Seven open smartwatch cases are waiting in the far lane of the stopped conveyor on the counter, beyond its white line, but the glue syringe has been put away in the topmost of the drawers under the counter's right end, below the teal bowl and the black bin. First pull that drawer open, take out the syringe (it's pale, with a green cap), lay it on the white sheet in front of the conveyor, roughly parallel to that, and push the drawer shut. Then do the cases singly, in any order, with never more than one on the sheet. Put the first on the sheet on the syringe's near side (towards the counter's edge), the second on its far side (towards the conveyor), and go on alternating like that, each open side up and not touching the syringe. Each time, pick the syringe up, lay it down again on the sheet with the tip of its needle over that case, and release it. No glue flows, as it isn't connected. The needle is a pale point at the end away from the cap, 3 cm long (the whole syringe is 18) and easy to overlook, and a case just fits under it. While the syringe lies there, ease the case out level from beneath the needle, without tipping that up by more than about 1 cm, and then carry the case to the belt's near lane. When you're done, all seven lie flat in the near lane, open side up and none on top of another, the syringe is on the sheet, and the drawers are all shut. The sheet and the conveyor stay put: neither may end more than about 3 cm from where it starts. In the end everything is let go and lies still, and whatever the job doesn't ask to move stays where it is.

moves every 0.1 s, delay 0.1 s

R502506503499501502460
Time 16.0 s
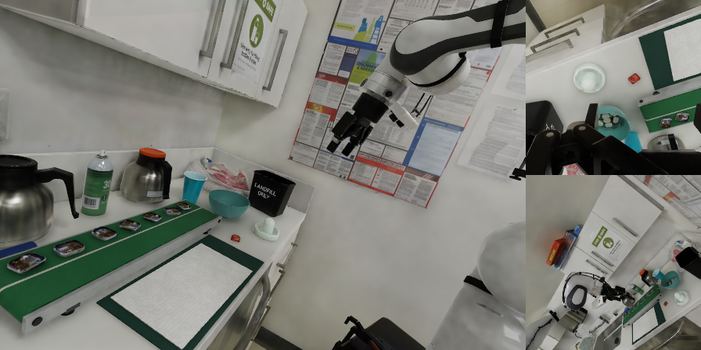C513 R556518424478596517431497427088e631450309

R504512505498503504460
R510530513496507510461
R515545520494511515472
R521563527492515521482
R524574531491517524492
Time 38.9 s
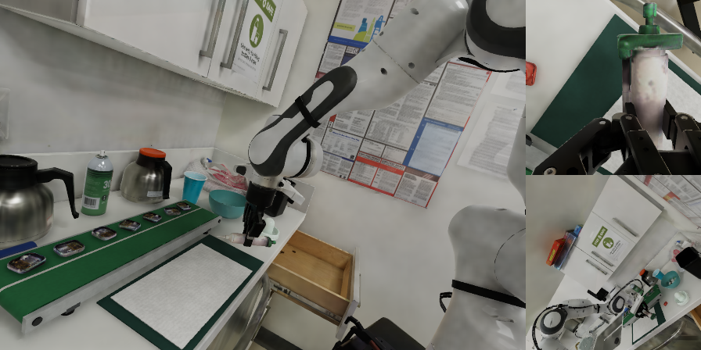C513 R512593410501600500533500405027e573451344

R444501450499454501490
R444501454500454501490
R445504457500454500490
R455512464501458498490
R464518472501463497490
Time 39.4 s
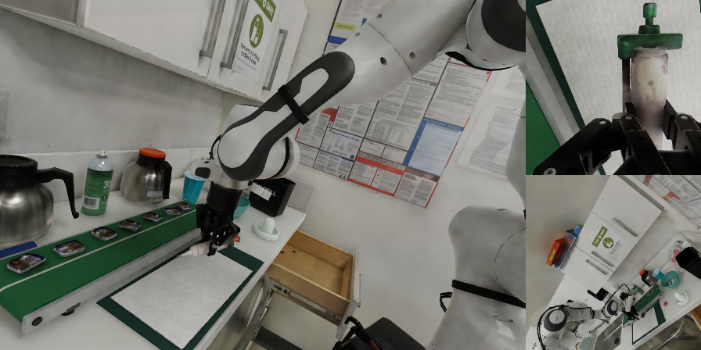C513 R490592388498600500580502440027e568453340

R474529481500476497490
R480536487500486497490
R487538494500494498490
R491537498
R494532502e478518507
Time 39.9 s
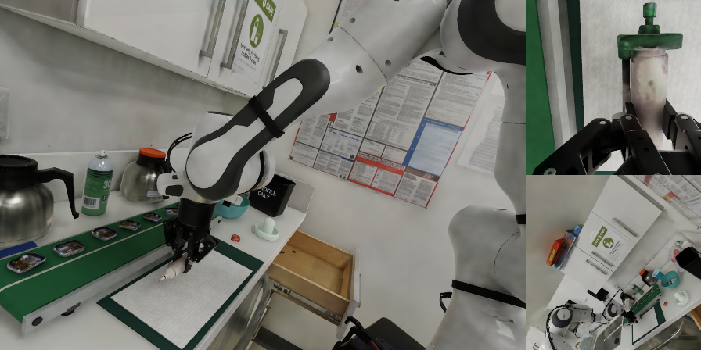C513 R480601379500600501593500463027e559458338

R496527504e482515508
R497520505
R499516506
R499512504
R499511503
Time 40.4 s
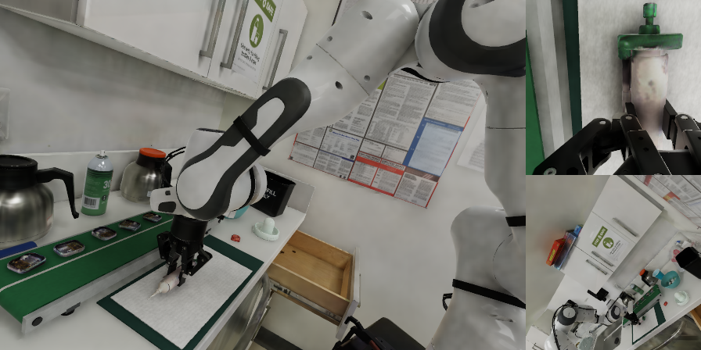C513 R479609378500600501593500463027e554462340

R499509503
R500508503
R500508503
R500508503
R500508503
R500508503
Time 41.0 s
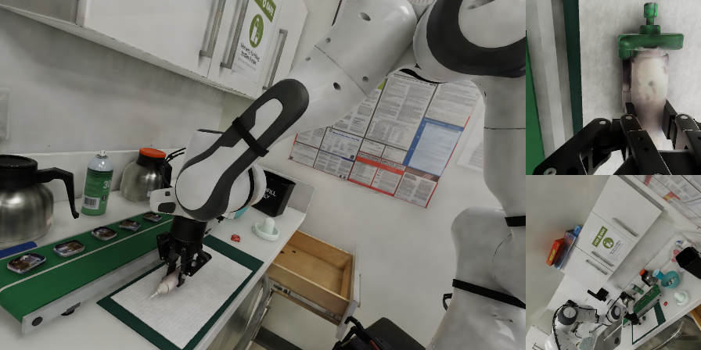C513 R479609378500600500593500463027e554462340

R501508503
R501507503
R501503502500500500528
R500499501500500500528
R501487501500500500528
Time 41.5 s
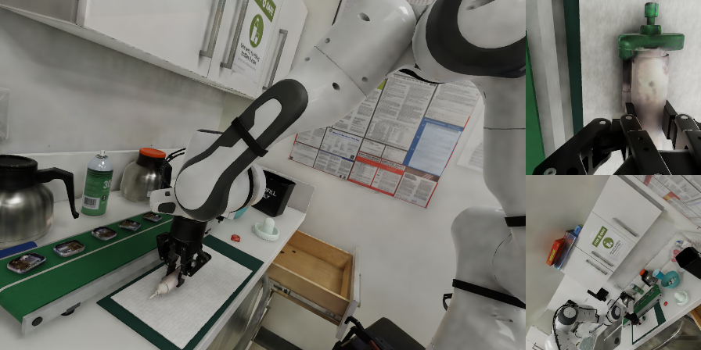C513 R479609378500600500593500463031e554462340

R502475501500500500519
R521465508499510501495
R542459515498521502486
R574465524497536504486
R599475528496547506500
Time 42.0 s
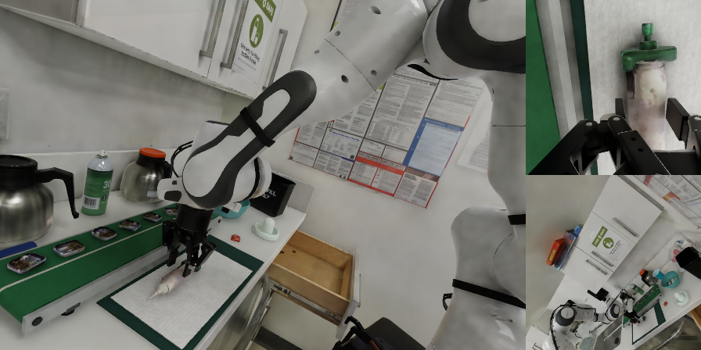C513 R481603384497600501589503454042e559459341

R613483529495554508500
R618489528495557509500
R617491527495558510500
R614492525495559511500
R610494524495557512500
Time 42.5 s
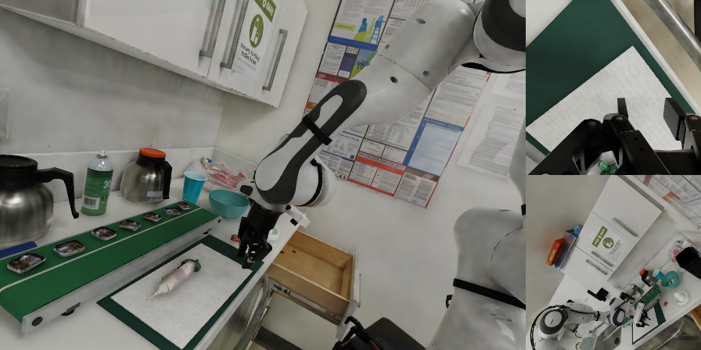C513 R519600402490599504540507409040e577450345

R607496523495556513500
R599498521489554516460
R592500521484551520460
R585502523481549524464
R580503526480548527474
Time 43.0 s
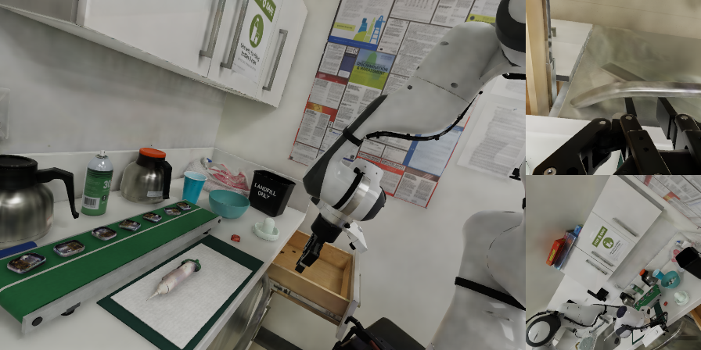C513 R557602414481598506474501403027e590447349

R578504532480547528484
R580508537481547527494
R584512540480547525500e489530566
R587517541480547523500e491542579
R588521541478547523500
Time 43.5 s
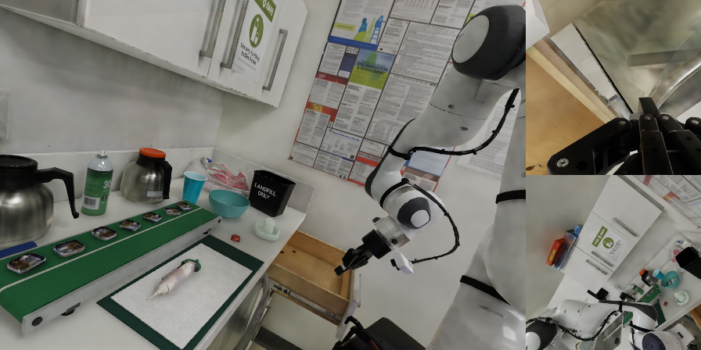C513 R593604426448585506427459446000e596451364

R588523541476548524500
R581526539475547524500
R574527537475547525500
R556547536481534523500
R541566536488521522500
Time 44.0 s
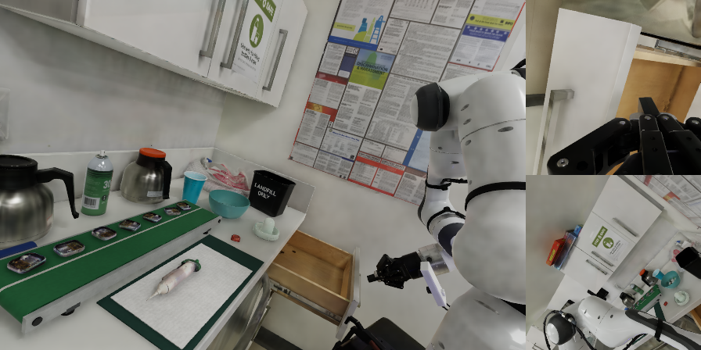C513 R627610440433571524429430507000e604470390

R515571533494510518500e544584549
R495570529497504515500e534577537
R475547526497501511500
R464523525498500507500
R453503528499499504500
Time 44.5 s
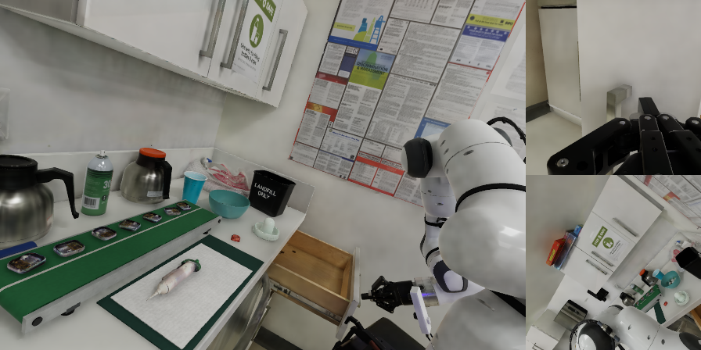C513 R630634449425559530444419520000e617494405

R445493530
R500500500500500500500
R500500500
R508499496
R508498497
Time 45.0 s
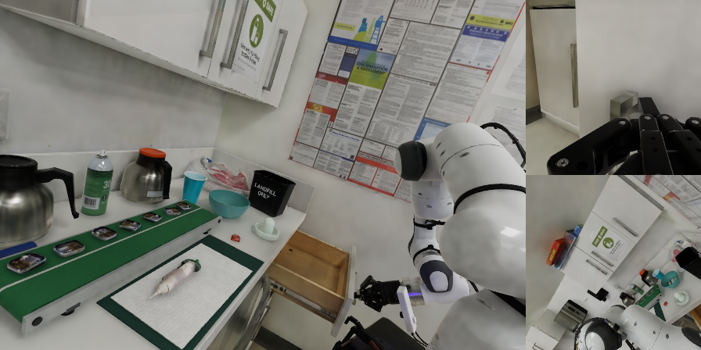C513 R624637452424558530445418518000e615497407

R505497498
R503496499
R502496499
R501496499
R500497498
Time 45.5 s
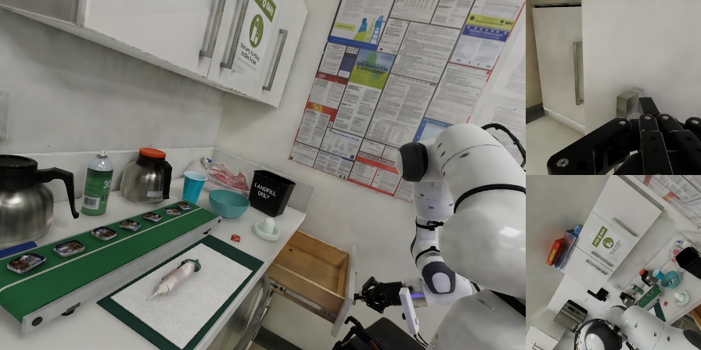C513 R626637451425558531445419519000e616498407

R498497498
R497497498
R497497498
R498498498
R499498499
R499498499
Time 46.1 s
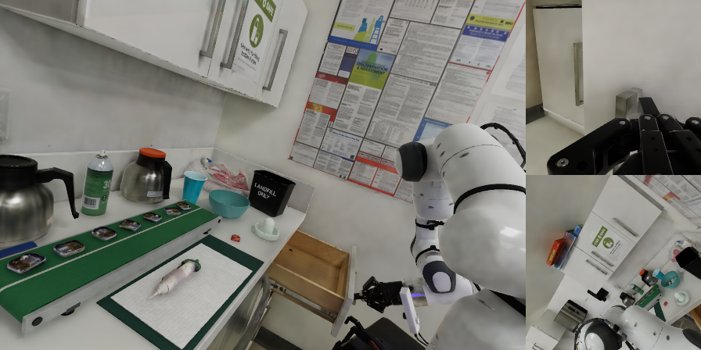C513 R626637451424558530445419518000e616497407

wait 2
R495497502
R490496504499501501500
R483494508498502501500
R478492510498502502500
R467492516
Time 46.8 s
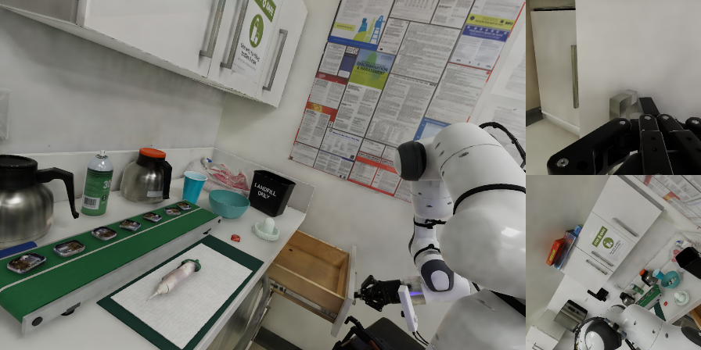C513 R624636452424558528445419519000e614497407

R457492520
R439491528
R425490535501503500500
R414490539501503500500
R409489541501503501500
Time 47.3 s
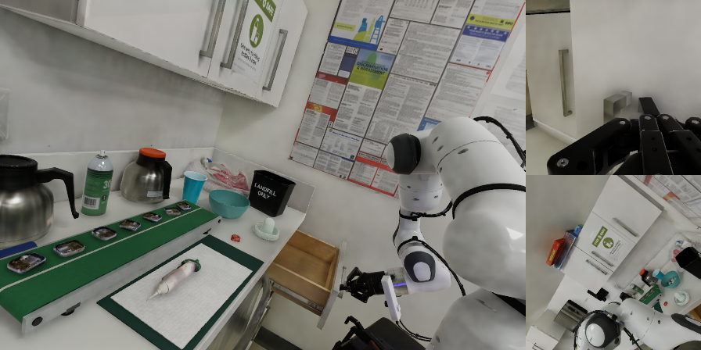C513 R609636458423558527445419520000e607495406

R408490541501504501500e467485491
R410491540502504501500e471489492
R415492538501504501500
R420494537501503501500
R432496533501503501500
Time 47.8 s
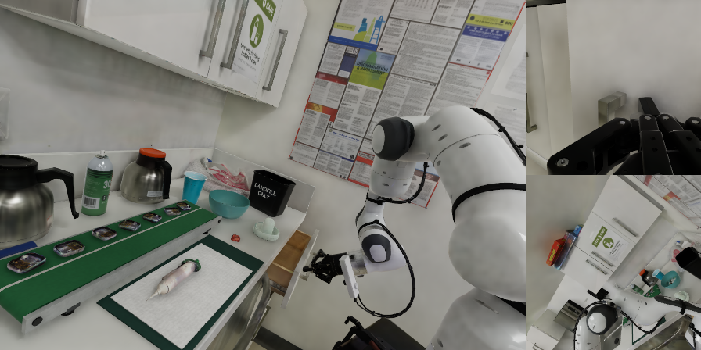C513 R577634470424559527445419520000e594491404

R442498530501503501500
R455499526501504501500
R465501522501504501500
R474503519500504500500
R479504517500504500500
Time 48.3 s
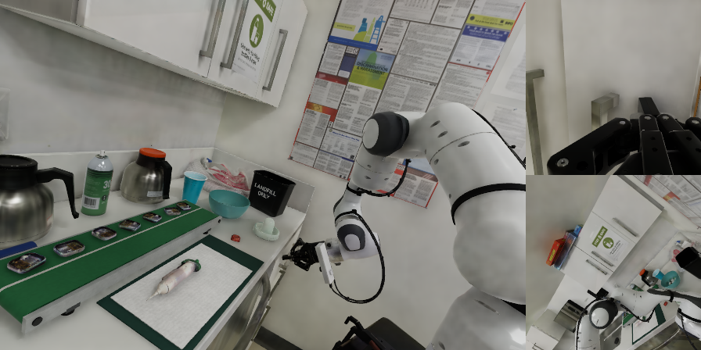C513 R559632477423558527446418519000e587491402

R484505515500504500500
R486506514501504500500
R488506513501503500500
R490506512501503500500
R492506512500503500500
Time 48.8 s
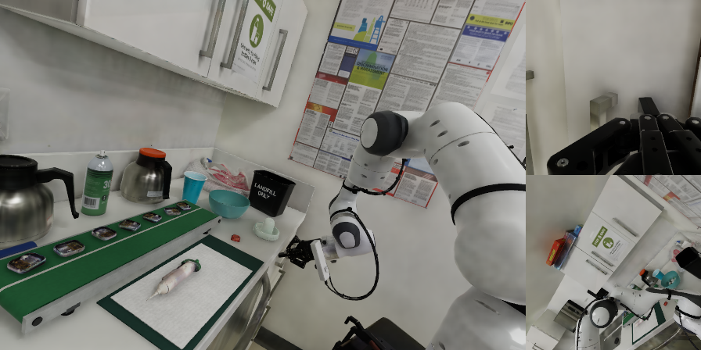C513 R555631478423558527445419519000e585491402

R493506511500504500500
R493506511500504500500
R493506511501503500500
R493506510
R495505507
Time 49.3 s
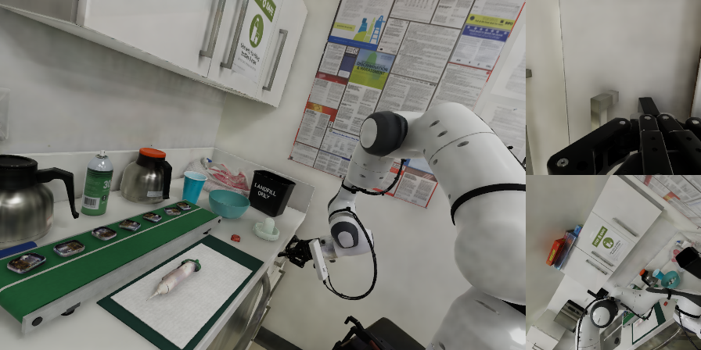C513 R555632479424558528445419520000e585492402

R494504506
R494503505
R493502504
R493502504
R493501504
R493501503
R499498500
R504495496
R519486484
R534476473
R533457454497500494540
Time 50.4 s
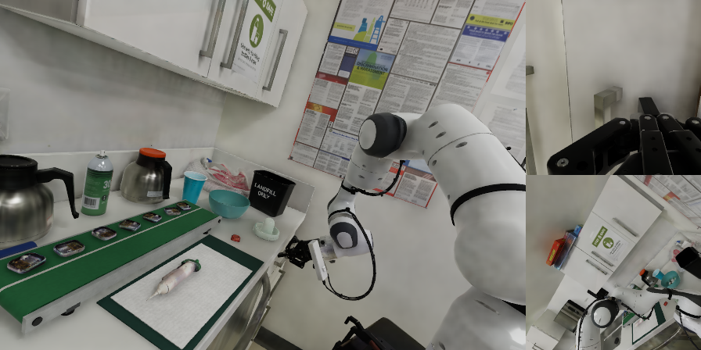C513 R556632480425559529445419521000e585491401

R525439437495499487540
R505424425492499480540
R488416417490499476540
R472416414488499473540
R467420414488499473534
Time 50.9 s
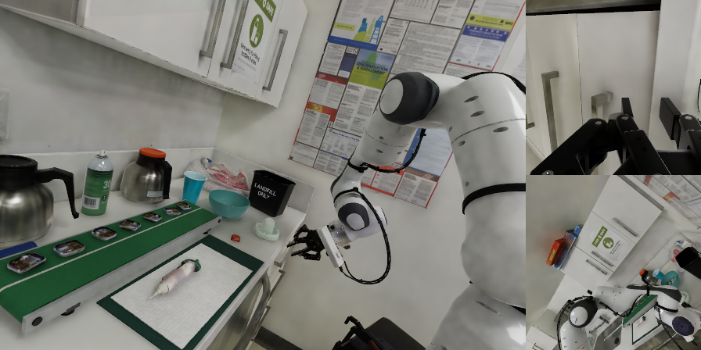C513 R559615466438575525430433527037e584471387

R465435427488501476524
R473453445492502483515
R478468457492504486505
R485479465493505488500
R477486473492507488500
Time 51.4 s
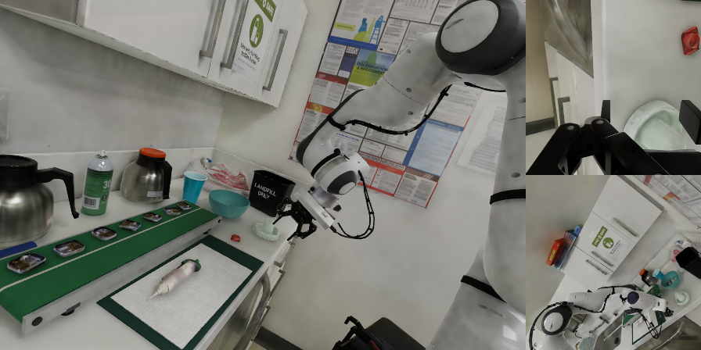C513 R541594448461591516416458535067e582453361

R477490479494506490500
R467492483493508489500
R474495488494507491500
R459495494493509489500
R445498497491511486500
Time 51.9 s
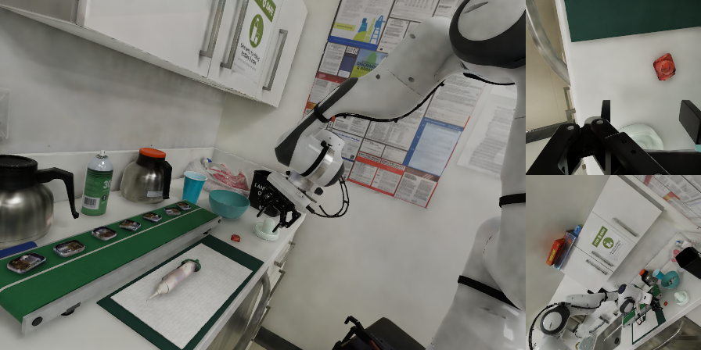C513 R528589443472595514416469544067e580451356

R432501501488513483500
R425505506488514480500
R425510515489513480500
R426514523491512480500
R428519531494508484500
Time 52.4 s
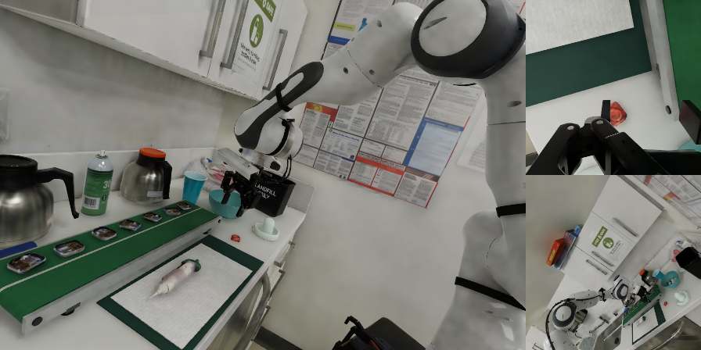C513 R494584440488599503421488560067e563460355

R429522537497504487500e442578535
R435525538499502490500e453580538
R441526538499501492500
R460523534498501493500
R475518530498500494500
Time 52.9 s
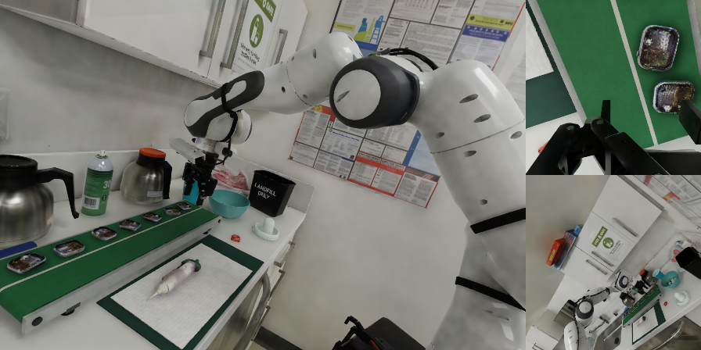C513 R464589447495600501424496565067e545483363

R492513522499500494500
R503508516499500495500
R509505510499500495500
R513503506498500495500
R515503505498500495500
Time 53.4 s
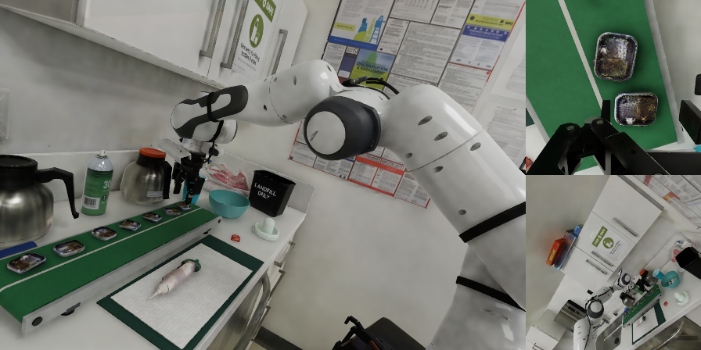C513 R456592453496600502424496565067e540496369

R517504504498500495500
R515504505498500496500
R510503503
R505502500
hold
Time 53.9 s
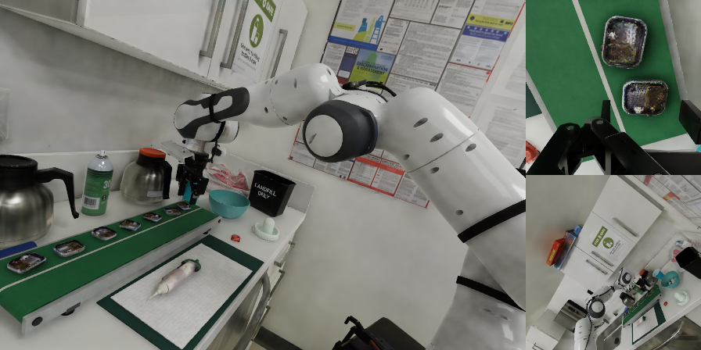C513 R459593454500600499424500565067e541497371

R499500498
R499499498
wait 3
R500505500
R499510501
R499516501
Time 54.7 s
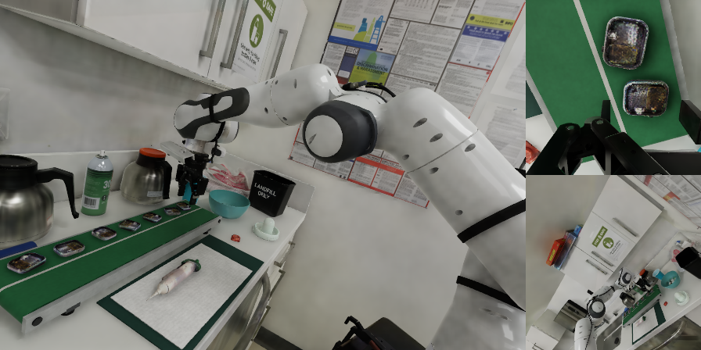C513 R459593454500600499424501565067e541498371

R497520502501501500500
R496519504
R494517505
R493513506
R493510507501502503500
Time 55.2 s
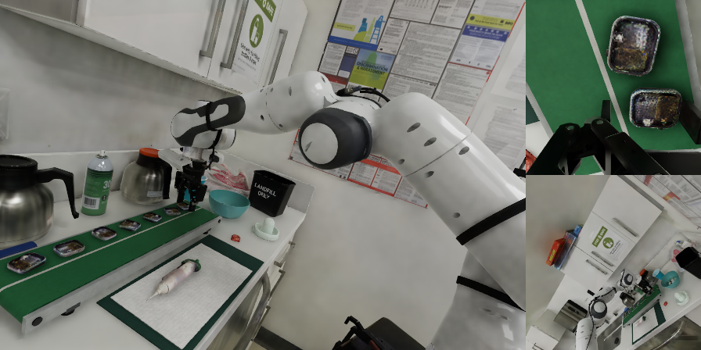C513 R460599453503600498424503565067e540501372

R494507507501502503500
R494506507501502503500
R494506506501502503460
R494506505501501503460
R495506504501501503460
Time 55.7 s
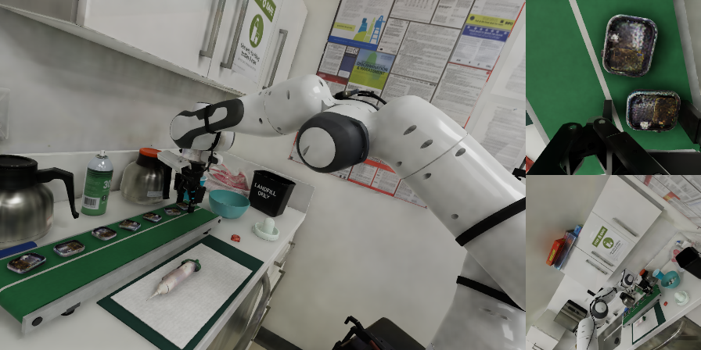C513 R459600454502600499424502565059e540502372

R498508502500501502460
R499502501500501501460
R499496501500501501460
R501480492500501501460
R504465482
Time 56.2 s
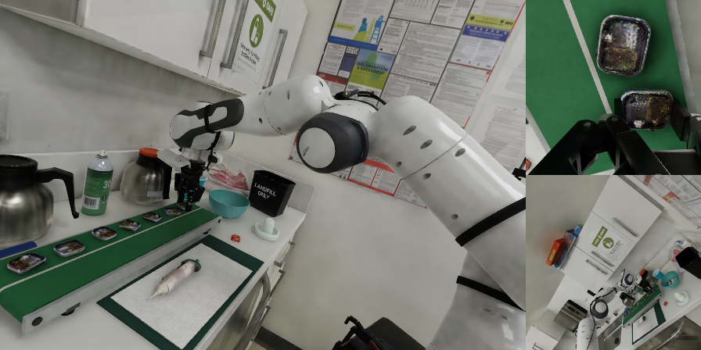C513 R459599455502600500424501565046e540501371

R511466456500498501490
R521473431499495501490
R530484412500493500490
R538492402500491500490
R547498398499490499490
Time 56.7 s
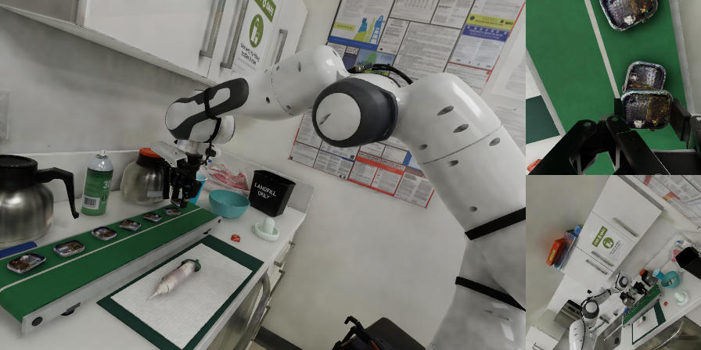C513 R456592439500600501421499562046e541488362

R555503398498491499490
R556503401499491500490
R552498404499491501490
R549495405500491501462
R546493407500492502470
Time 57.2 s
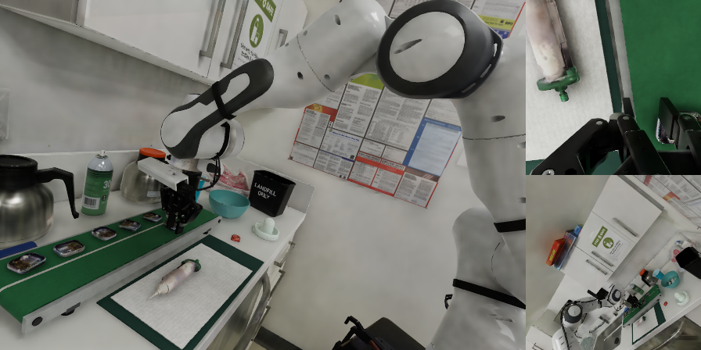C513 R467595404502600500414502551027e549469345

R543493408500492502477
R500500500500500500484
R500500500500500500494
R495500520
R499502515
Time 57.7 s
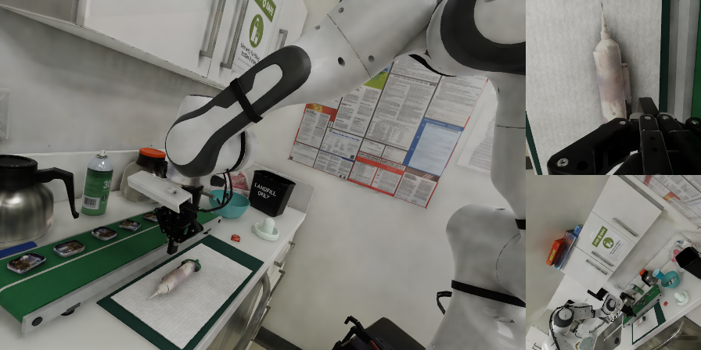C513 R473595384503600500411502545000e556461337

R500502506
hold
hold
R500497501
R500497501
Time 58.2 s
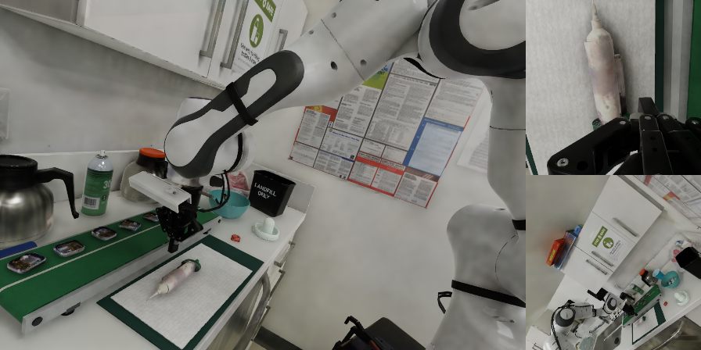C513 R472596386503600501411503546000e554462338

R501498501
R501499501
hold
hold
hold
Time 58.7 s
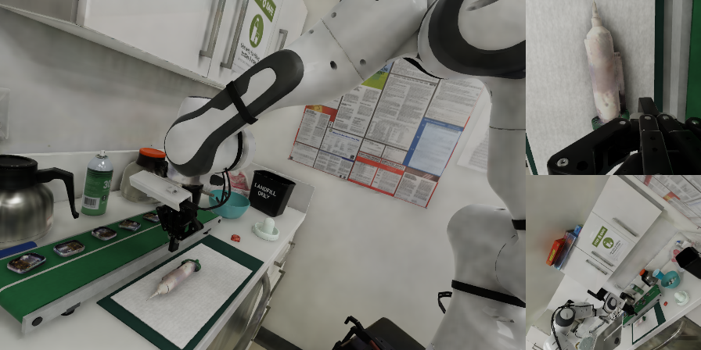C513 R472595387503600500411503546000e554462338

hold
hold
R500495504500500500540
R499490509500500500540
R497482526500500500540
